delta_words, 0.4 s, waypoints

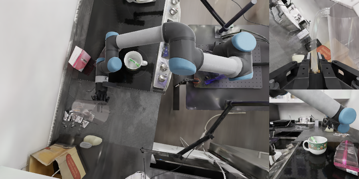R -204 1030 -23, -3 -1 -100, -57 -82 2, 13. Camera 1186, 0 100 9, 100 0 0

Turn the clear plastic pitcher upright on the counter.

R right 10 up 44 near 68 tipnear 15 cw 15 tipright 15 close 13
